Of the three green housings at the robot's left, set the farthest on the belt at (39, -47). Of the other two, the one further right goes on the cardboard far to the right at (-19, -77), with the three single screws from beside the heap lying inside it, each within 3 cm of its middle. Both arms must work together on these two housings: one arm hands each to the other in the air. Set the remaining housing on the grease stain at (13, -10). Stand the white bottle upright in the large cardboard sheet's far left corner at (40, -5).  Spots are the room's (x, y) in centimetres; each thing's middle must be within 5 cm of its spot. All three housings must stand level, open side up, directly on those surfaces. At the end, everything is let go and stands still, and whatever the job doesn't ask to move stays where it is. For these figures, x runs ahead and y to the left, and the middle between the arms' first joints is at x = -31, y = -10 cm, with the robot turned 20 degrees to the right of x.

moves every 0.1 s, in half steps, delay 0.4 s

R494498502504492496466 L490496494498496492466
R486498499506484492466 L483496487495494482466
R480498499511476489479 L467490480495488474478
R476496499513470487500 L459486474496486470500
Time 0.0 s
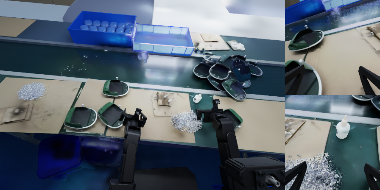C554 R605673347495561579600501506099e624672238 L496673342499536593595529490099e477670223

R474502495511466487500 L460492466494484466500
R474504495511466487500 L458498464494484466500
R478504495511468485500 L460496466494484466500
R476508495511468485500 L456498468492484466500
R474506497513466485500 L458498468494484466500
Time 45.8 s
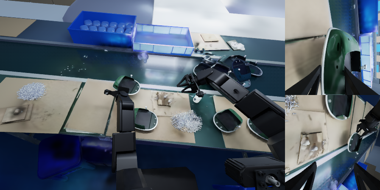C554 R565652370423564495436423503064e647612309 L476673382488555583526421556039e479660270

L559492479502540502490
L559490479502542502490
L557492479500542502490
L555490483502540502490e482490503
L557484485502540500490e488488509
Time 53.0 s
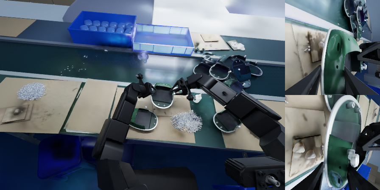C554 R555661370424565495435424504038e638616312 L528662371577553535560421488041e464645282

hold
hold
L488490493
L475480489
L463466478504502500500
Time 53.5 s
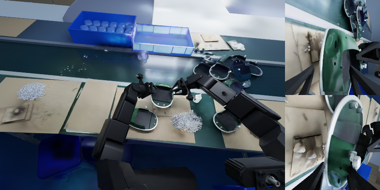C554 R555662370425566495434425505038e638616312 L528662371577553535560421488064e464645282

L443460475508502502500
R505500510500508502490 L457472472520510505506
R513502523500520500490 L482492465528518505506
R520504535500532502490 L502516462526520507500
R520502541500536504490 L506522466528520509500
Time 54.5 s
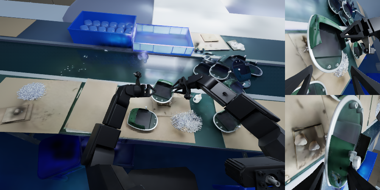C554 R559664379427566516437425522038e639619310 L524651362582546534557434451069e455644275

R524508545500540504490 L507538484524520509500
R518510543500540506490 L507538488524520509500
R520518541498540506490 L504538494526518509500
R524522539498540504490 L510532499526518509500
R524522541498542504490 L514526505528518509500
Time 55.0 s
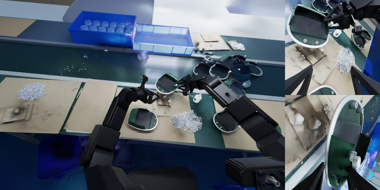C554 R568665391438566543448425541038e639624308 L529653357586541529547456424069e454644274

R520524539498542504490 L515518513530520508500
R520528539498540506490 L521516513528520505500
R520532535496540506490 L521520515526520505500e533502528
R524536535496542504490 L519520511526520505500
R522538535496540504490 L513504517514506499500
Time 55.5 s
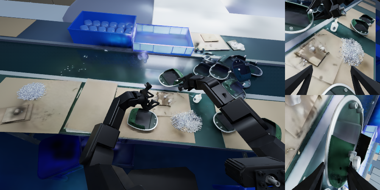C554 R574668400455565562465424554038e634629307 L530660355587542525536480409069e455643276

R520542535496540506490 L501492514
R519558529496536504490 L497490510
R517564529496530504490 L500494508
R509558520496516502490 L500494508
R503552510494506500490 L500494508
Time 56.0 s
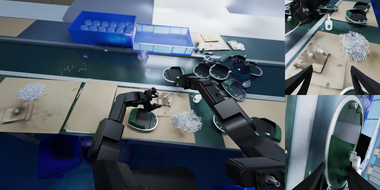C554 R580676411481563575490423563037e623633308 L535665355588542520522500402069e460644281

R508542502 L500496504
R504530500
R502514502498500498514
R500498506500500498514
R498490508502500498511
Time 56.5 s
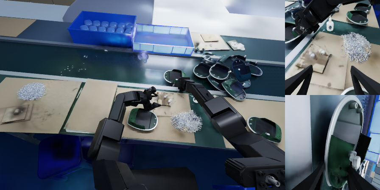C554 R582688415489564576501423564037e614631311 L534664356589542520522500403069e460643281

hold
R501492484
R501478472
R496450462506498504500
R514446453504502506500
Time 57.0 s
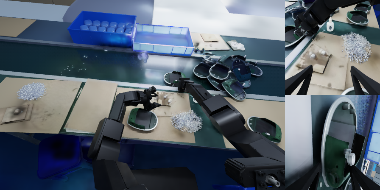C554 R582689416489564576501423564049e613630312 L535664356589542520522500403069e460643281

R509454472508500504500
R503458474509506514500
R510470456507516524500
R511474446508518532500
R523492447506520530500
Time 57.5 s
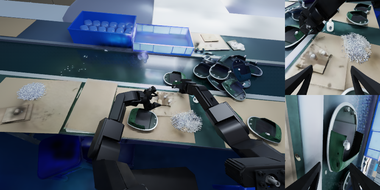C554 R583682406490565576500424565049e620641302 L535664356589542520522500403069e460643281

R524488455508522530500
R518480459510522533500
R514484457508522534500
R512488455506520534500
R504488454506520534500
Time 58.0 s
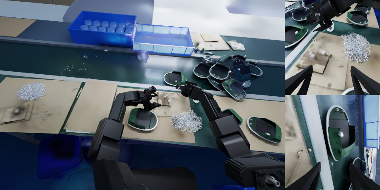C554 R586677396488557581529424558049e623653288 L535664356589542520522500403069e460643281

R508488454508522532500
R510488454508522532500
R508492452506520534500
R512492455506520534500
R514490457506522532500
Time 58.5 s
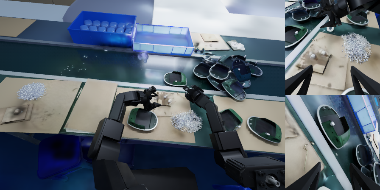C554 R591673386490548587559433544049e620664273 L535664356589542520522500403069e460643281

R516494459506522532500
R514496461506520534500
R520500465504522532500e482512453
R524502467504522532500e488510457
R523506473506518530500
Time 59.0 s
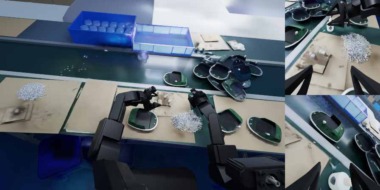C554 R594671377493540591581448529049e613670260 L535664356589542520522500403069e460643281

R525512477506520530500
R531518486502520530500
R526520493503516526500e503502488
R528520497503514520500e518500493
R508522496498504508500
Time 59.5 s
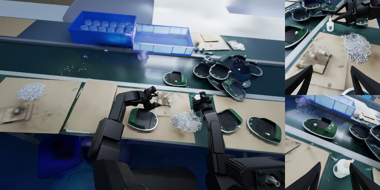C554 R599670370499533594596473510049e608673250 L535664356589542520522500403069e460643281

R508528496496504508500
R510524499497506510500
R512526499497506512500e520500499
R518526499497508512500e526500499
R510526499498504506500
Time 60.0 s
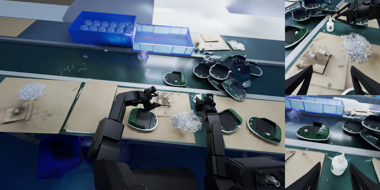C554 R605670369505528596600491497049e606673247 L535664356589542520522500403069e460643281

R510526499498504508500
R506524496496502506500
R504522496e510500497
R504518496e512500499
R500518496
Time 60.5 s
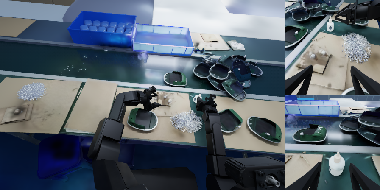C554 R607671370508527596600500492049e608673247 L535664356589542520522500403069e460643281

R498518496
R498518498
R498516498
R500510498
hold
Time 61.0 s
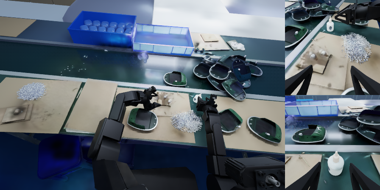C554 R609672370509527596600502491049e609673247 L535664356589542520522500403069e460643281

hold
hold
hold
R503504514
R505510528
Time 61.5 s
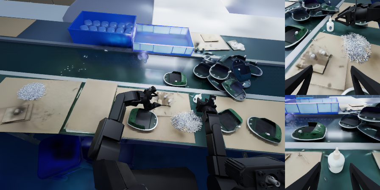C554 R608674369508529595600502491049e610673248 L535664356589542520522500403069e460643281

R508514540
R508502546
R508500540e522490539
R505502524e523492525
R501502520
R499498522
R499494524
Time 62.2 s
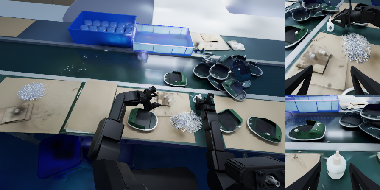C554 R609677375508530595600502491049e611672252 L535664356589542520522500403069e460643281

R501492524
R501496522
R501496522
R501494518
R501492512e511494513
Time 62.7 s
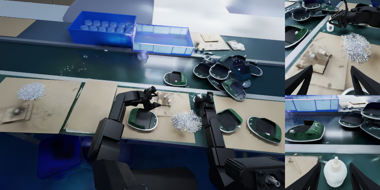C554 R610679379508530595600501491049e614671256 L535664356589542520522500403069e460643281

R500490508e512496509
R500488508
R498490506
R498490506
R500492506
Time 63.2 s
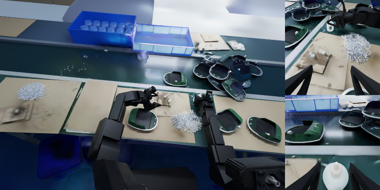C554 R610680381508531595600502491049e614670259 L535664356589542520522500403069e460643281

R500492504
R500496502
hold
hold
R498500500500500500460
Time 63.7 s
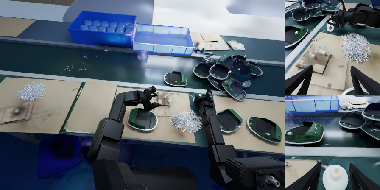C554 R610679382508530595600501491049e615670259 L535664356589542520522500403069e460643281

R500500500500500500460
R498500500500500500473
R500500500500500500493
R498500500500500500494
R500500500500500500494
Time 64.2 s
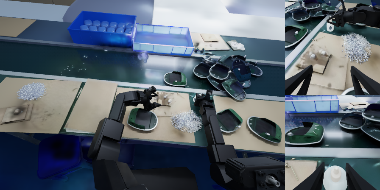C554 R610679382508529595600501491026e615670260 L535664356589542520522500403069e460643281

hold
hold
hold
hold
R498478500
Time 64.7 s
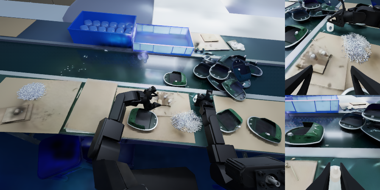C554 R610679382508529595600501491017e615670260 L535664356589542520522500403069e460643281

R496454498500498500490
R472438493502484500490
R453426488508472498490
R447436481506468498490
R449446479504468498490
R443460475504466498490
R441466475504464498490
R441472475502464498490
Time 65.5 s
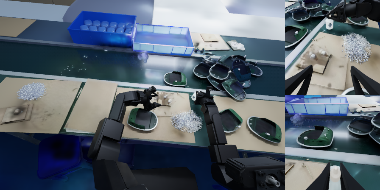C554 R602668381492530595600502507016e618669260 L535664356589542520522500403069e460643281

R441474475502466498490
R437476477502464498490
R435478477504464498490
R439478481504466498490
R437486481502466500490
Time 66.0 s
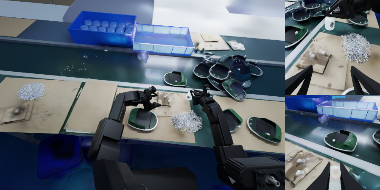C554 R587662376466530589594502535016e624668261 L535664356589542520522500403069e460643281

R435494481502466498490
R437502483500466498490
R437504481498466498490
R439504483498466498490
R464504492500480498490
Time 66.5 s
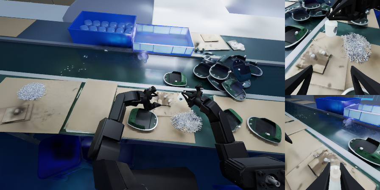C554 R568658369437528572575501566016e627665266 L535664356589542520522500403069e460643281

R472506495500484498490
R469506488500480498490
R462502490498480500490
R478500497500488500490
R482502497500490500490
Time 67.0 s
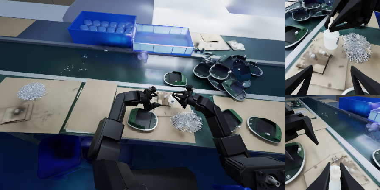C554 R555658364422529555558501582016e628662273 L535664356589542520522500403069e460643281

R480504493498490500490
R478500495498490500490
R482498497500492500490
R484498497500492500490
R484500495500492500490
